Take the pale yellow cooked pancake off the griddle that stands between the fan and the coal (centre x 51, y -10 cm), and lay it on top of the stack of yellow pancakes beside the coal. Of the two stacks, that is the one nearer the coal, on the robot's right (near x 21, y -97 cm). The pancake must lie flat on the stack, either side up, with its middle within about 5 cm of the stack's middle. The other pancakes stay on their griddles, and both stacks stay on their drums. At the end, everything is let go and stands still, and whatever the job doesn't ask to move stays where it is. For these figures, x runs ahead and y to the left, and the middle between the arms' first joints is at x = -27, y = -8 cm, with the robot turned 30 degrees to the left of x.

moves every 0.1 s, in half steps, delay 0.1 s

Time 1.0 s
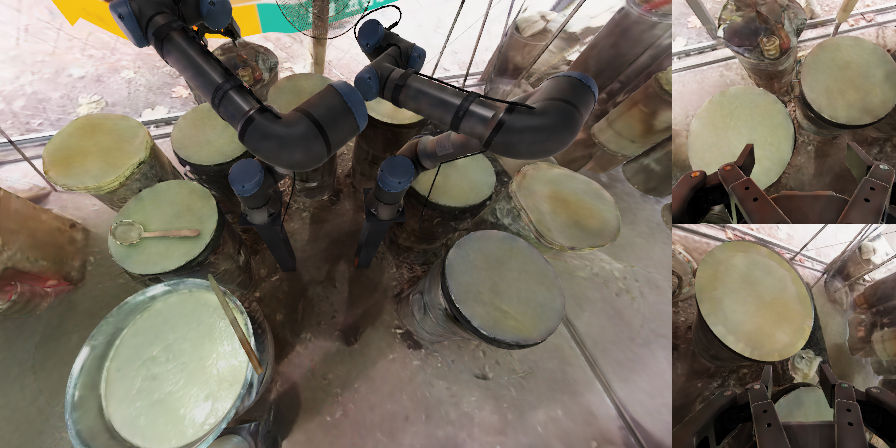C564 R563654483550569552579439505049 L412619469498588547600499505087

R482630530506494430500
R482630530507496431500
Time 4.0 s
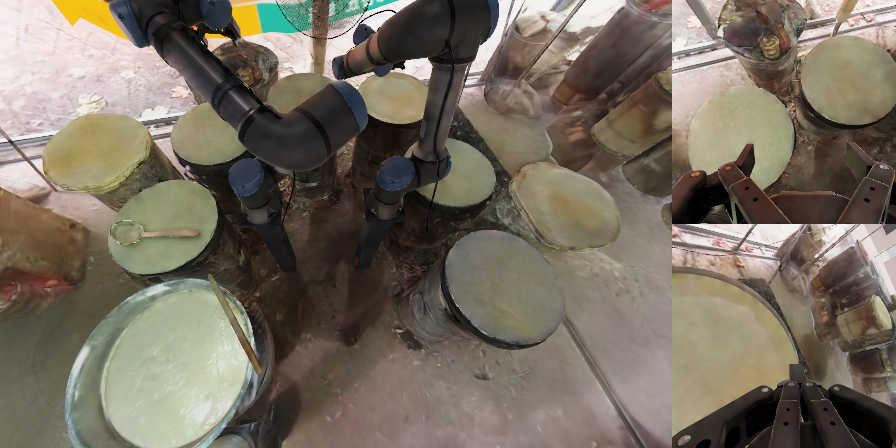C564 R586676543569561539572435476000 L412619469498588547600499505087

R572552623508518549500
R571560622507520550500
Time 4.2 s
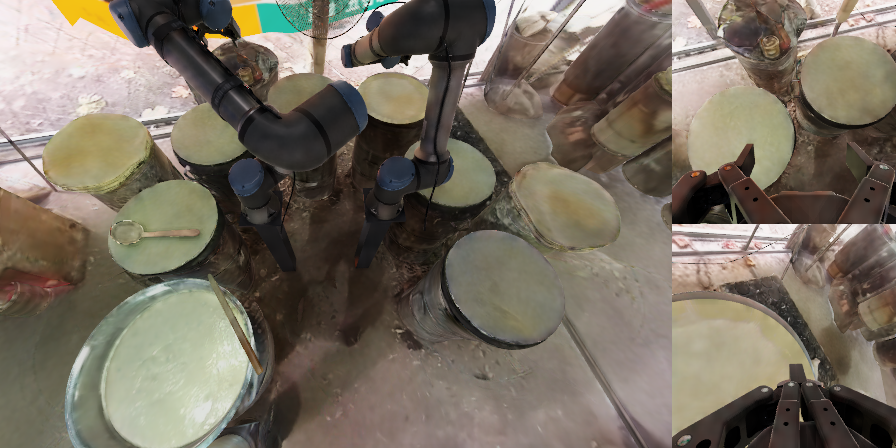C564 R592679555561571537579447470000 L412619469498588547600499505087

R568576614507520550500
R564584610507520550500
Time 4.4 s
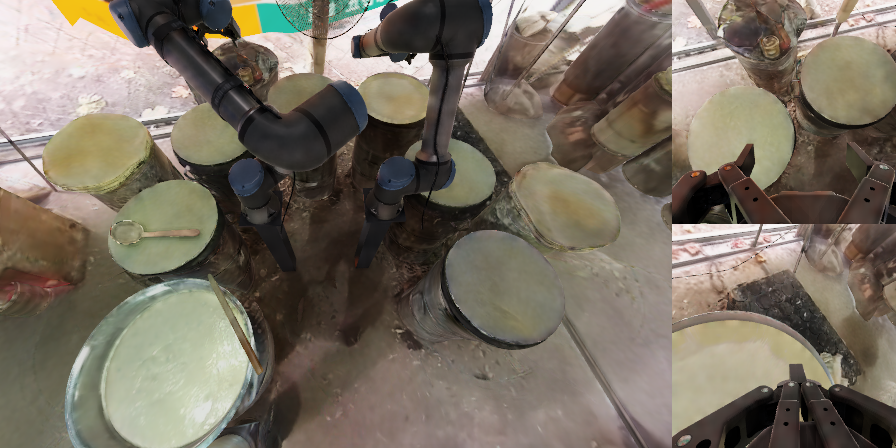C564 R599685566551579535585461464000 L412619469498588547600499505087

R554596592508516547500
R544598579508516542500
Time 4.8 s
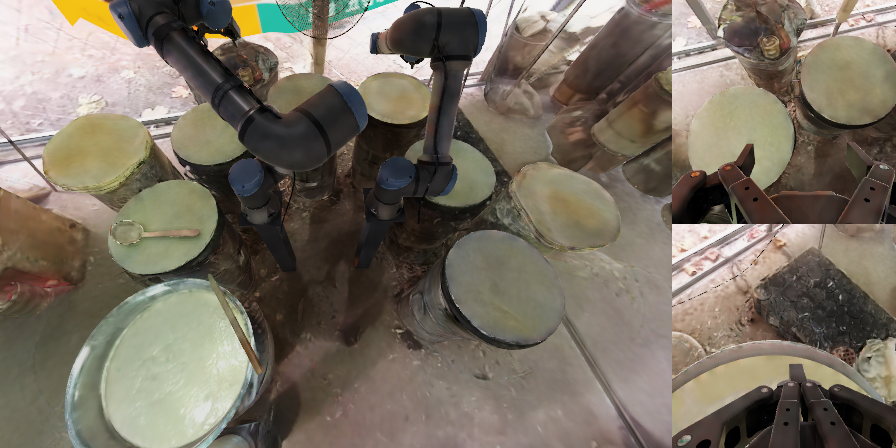C564 R608702582530589534588488453000 L412619469498588547600499505087

R509554516502506519500
R504534509501506513500
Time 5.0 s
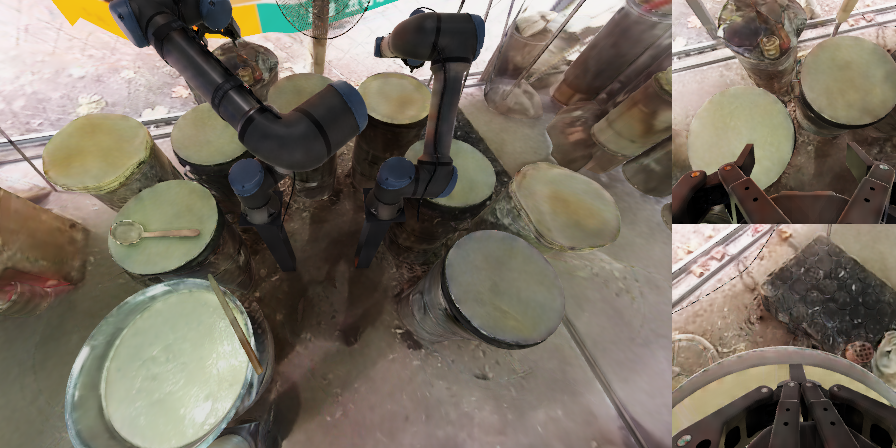C564 R610709585524591535587496450000 L412619469498588547600499505087

R501516502
R501512502
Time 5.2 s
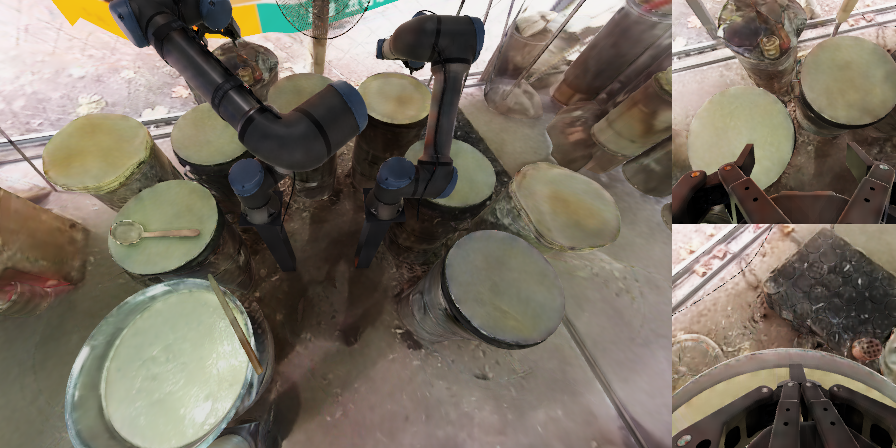C564 R610711586521591534586499449000 L412619469498588547600499505087

R501506502
hold
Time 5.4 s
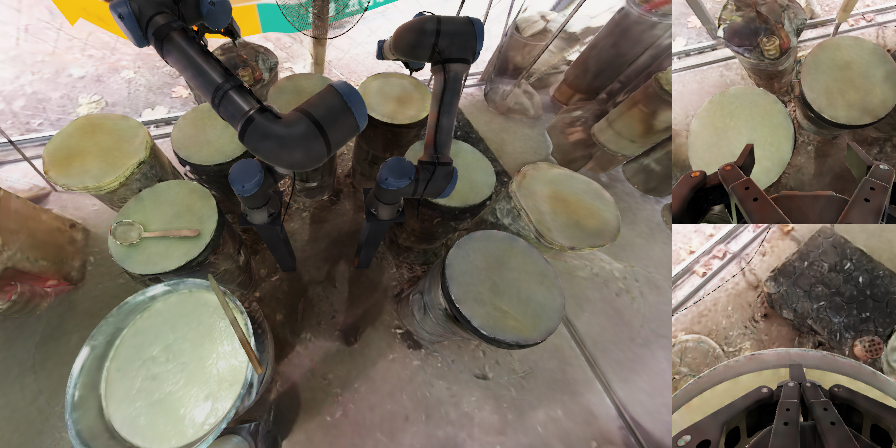C564 R610712586521592534586500449000 L412619469498588547600499505087

hold
hold
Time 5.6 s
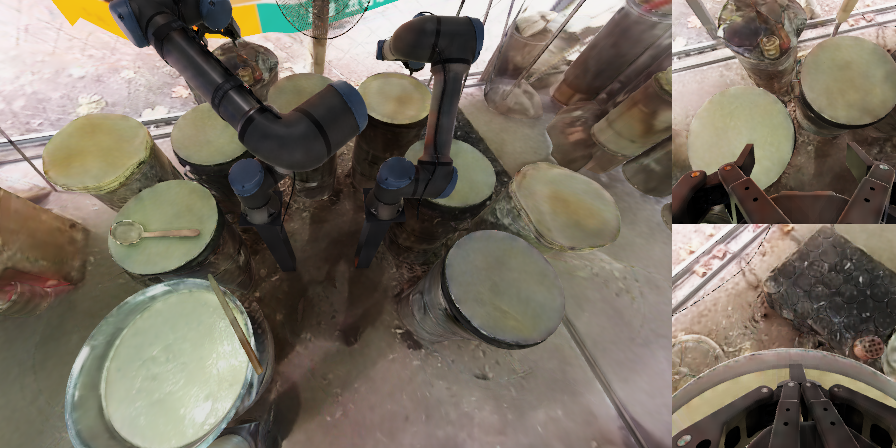C564 R610712586521591535586500449000 L412619469498588547600499505087

R500502500
R500504500
R500504500
R500506500
R500506500
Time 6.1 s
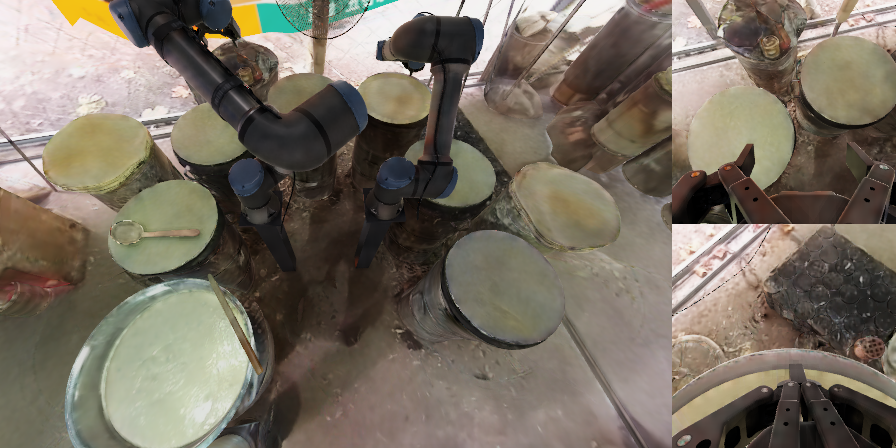C564 R610712586521591535586500449000 L412619469498588547600499505087

R500504500
R500504500
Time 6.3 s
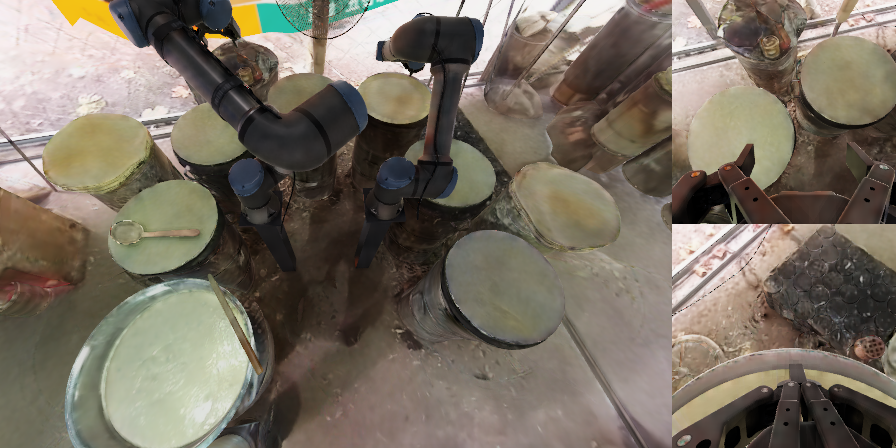C564 R610713586521591535586500449000 L412619469498588547600499505087

R500504500
R500504500
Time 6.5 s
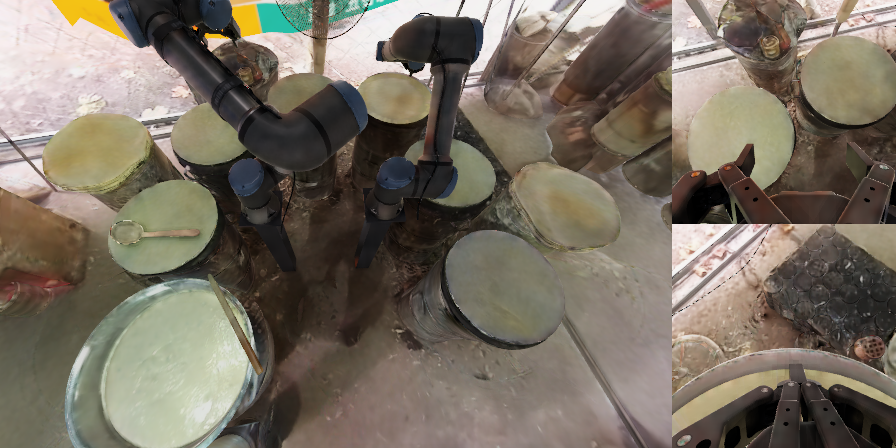C564 R610713586521591535586500449000 L412619469498588547600499505087

R500504500
R502506499
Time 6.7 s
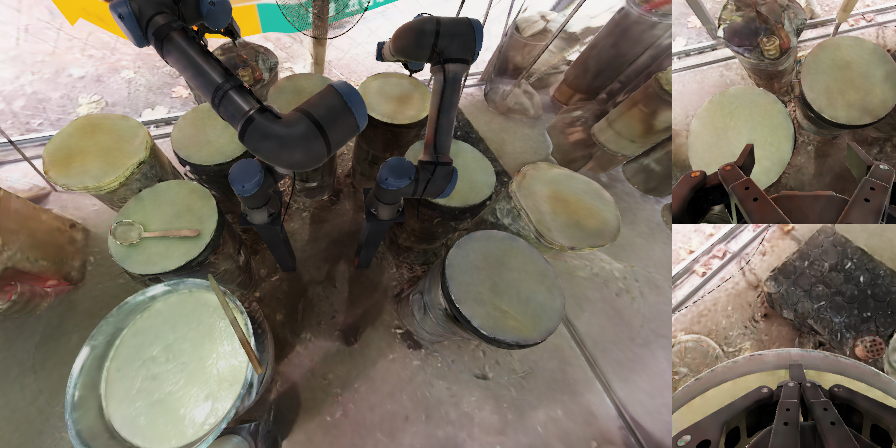C564 R610714586521591535586500449000 L412619469498588547600499505087

R502504499
R501504497
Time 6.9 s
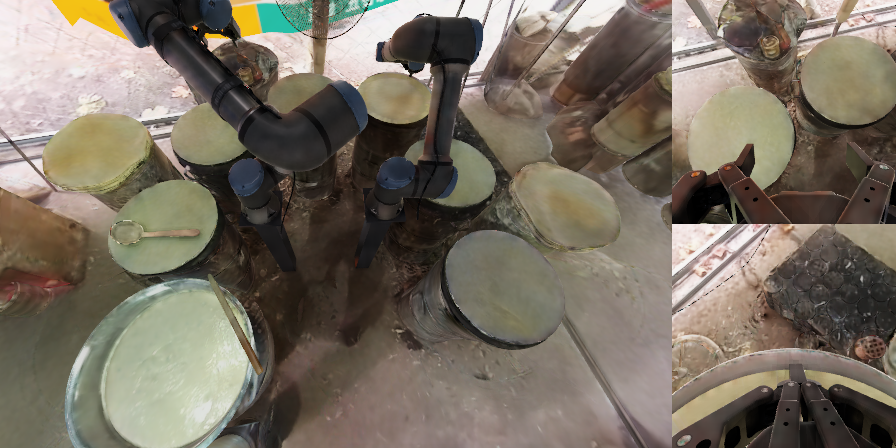C564 R610714586521591535586500449000 L412619469498588547600499505087

R499504498
R499504498
R500504500
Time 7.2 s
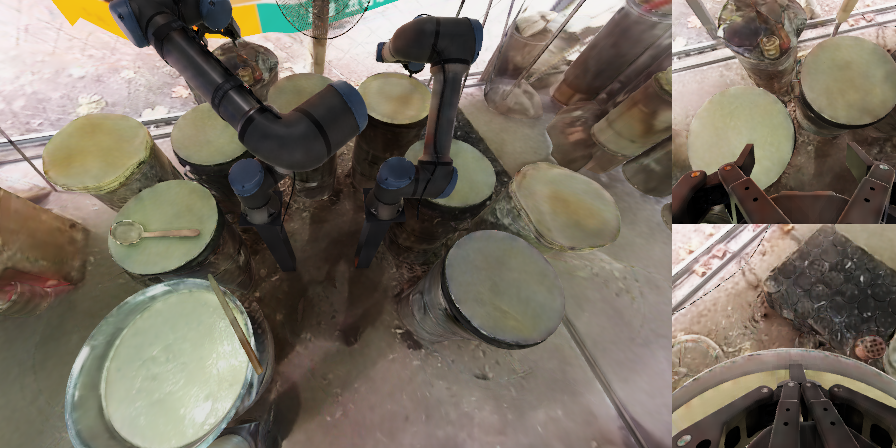C564 R610714586521591535586500449000 L412619469498588547600499505087

R500506500
R500506500
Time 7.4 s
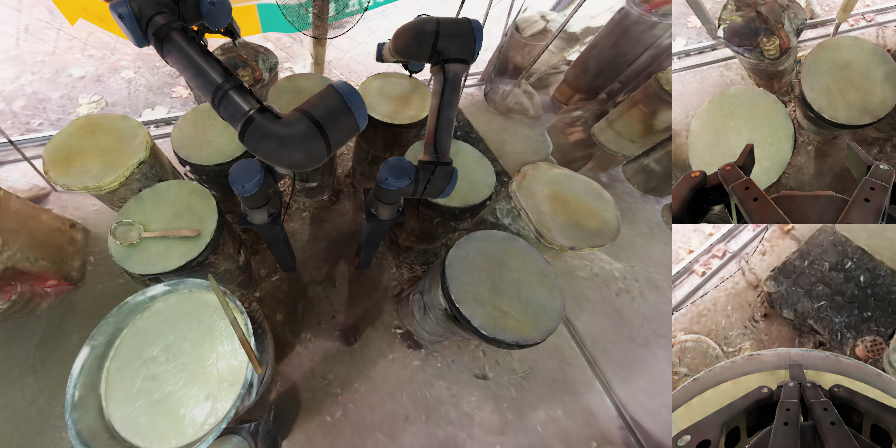C564 R610715586521591535586500449000 L412619469498588547600499505087

hold
R499504498
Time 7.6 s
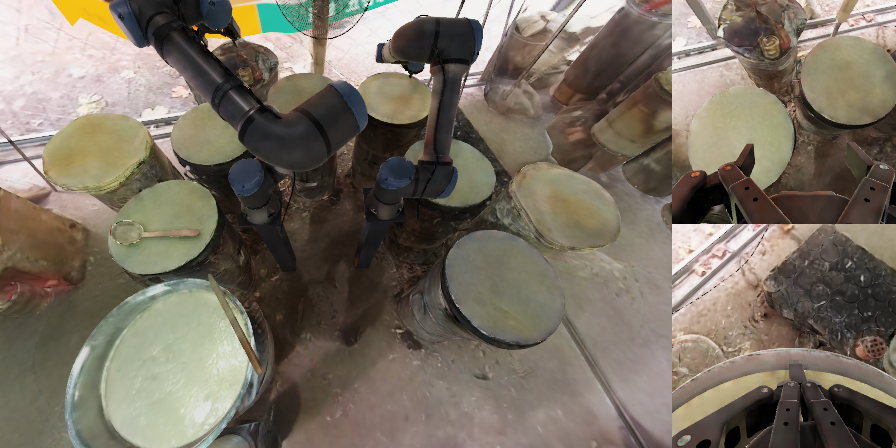C564 R610715586521591535586500449000 L412619469498588547600499505087

hold
R499506498
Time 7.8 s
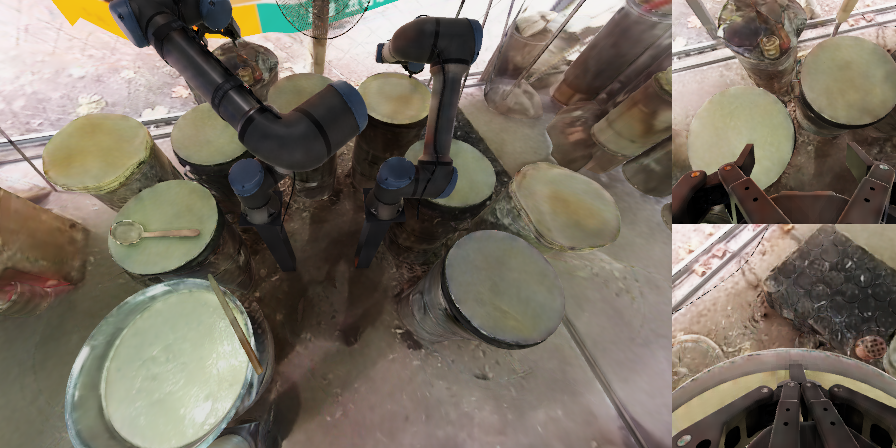C564 R610715586521591535586500449000 L412619469498588547600499505087

R500506500
R500506500
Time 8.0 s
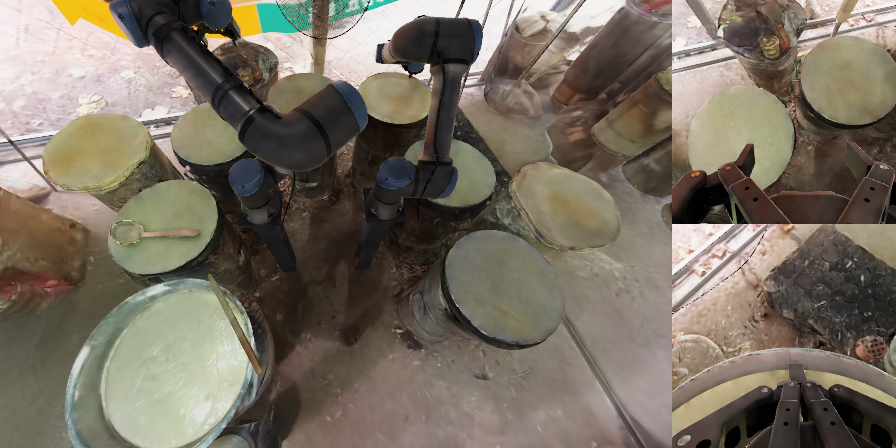C564 R610716586521591535586500449000 L412619469498588547600499505087

R500504500
R500500500
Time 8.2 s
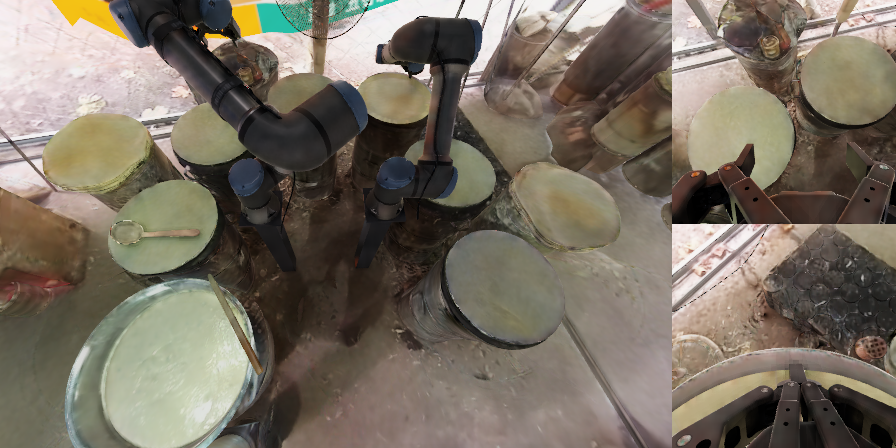C564 R610716586521591535586500449000 L412619469498588547600499505087

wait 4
R501496502
R500490504
R498486514
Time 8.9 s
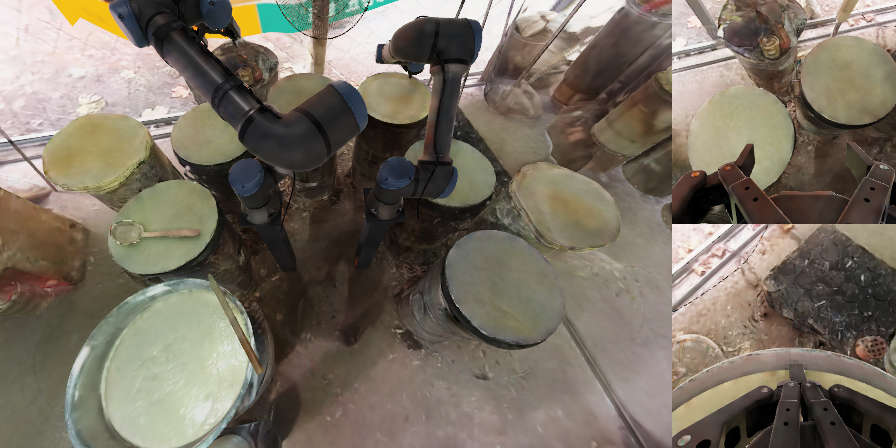C564 R610716586521592534586500449000 L412619469498588547600499505087

R496484521
R494490531
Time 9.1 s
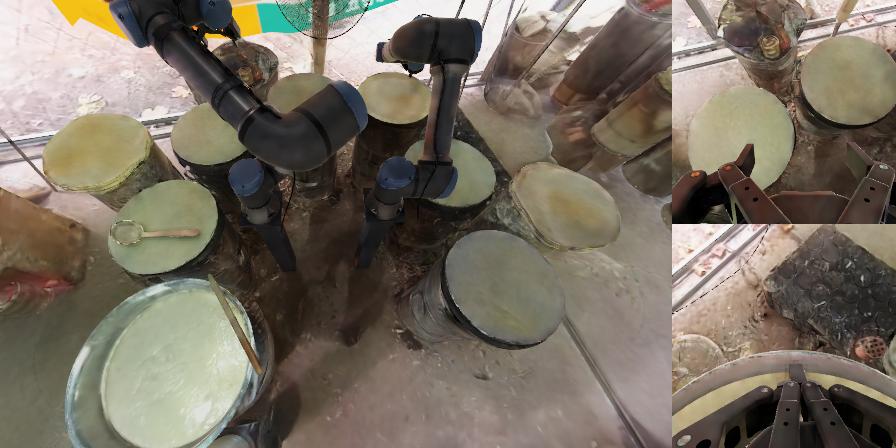C564 R610715587521592534586500449000 L412619469498588547600499505087

R491496535
R493506529
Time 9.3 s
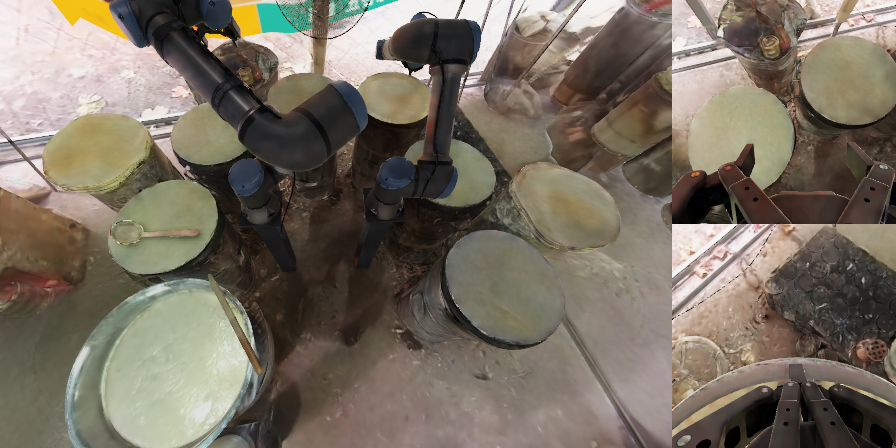C564 R610714590521592534586500449000 L412619469498588547600499505087

R494510522
R496516511
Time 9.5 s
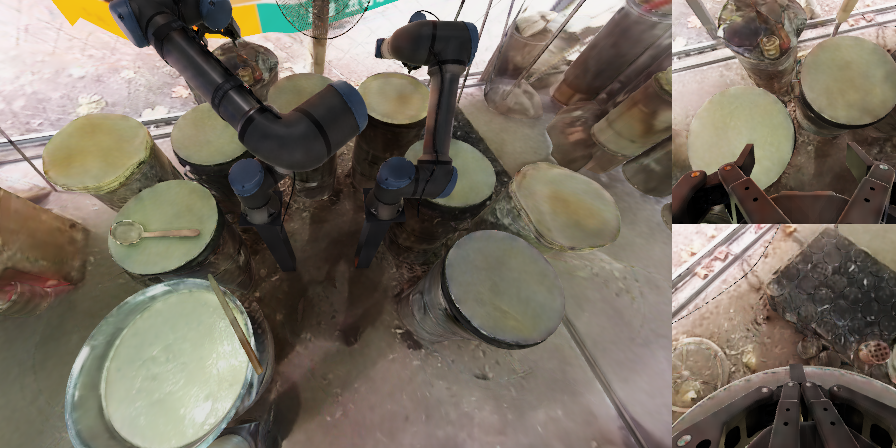C564 R609714593521592534586500449000 L412619469498588547600499505087

R497514508
R499508503
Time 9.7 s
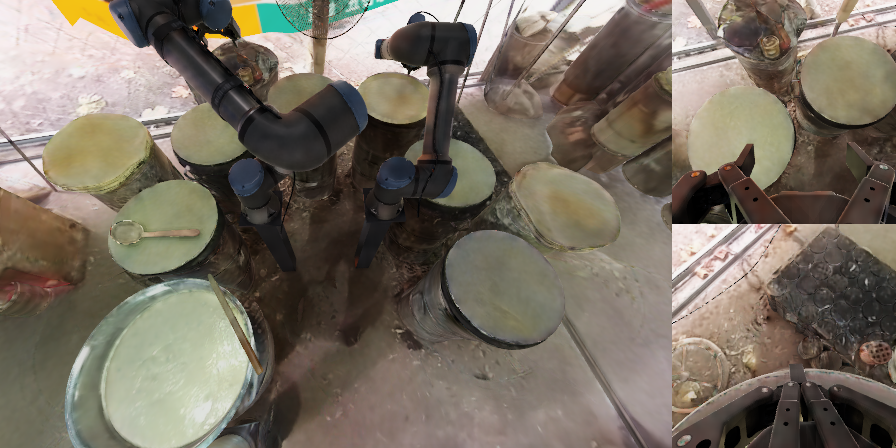C564 R609716594521592534586500449000 L412619469498588547600499505087

hold
hold
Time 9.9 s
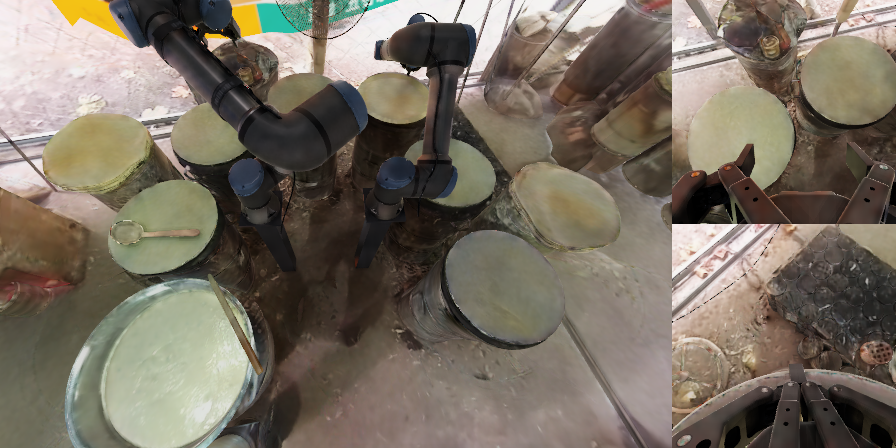C564 R609717594521592534586500449000 L412619469498588547600499505087

hold
R497498499
R496498495
R494498492
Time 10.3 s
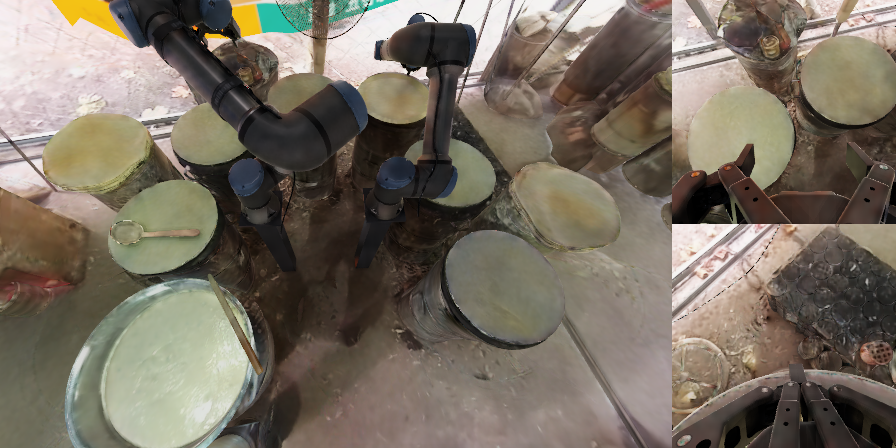C564 R609717594521592534586500449000 L412619469498588547600499505087

R496496491
R494498485
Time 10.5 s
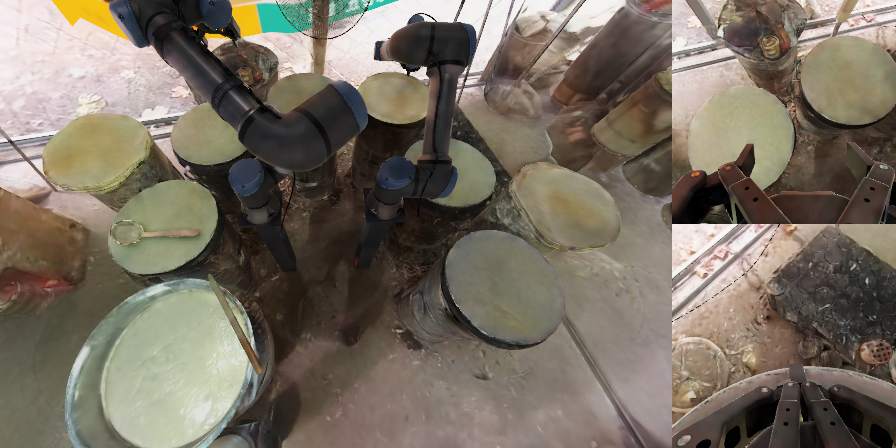C564 R608717593521592534586500449000 L412619469498588547600499505087

R489498481
R488498477
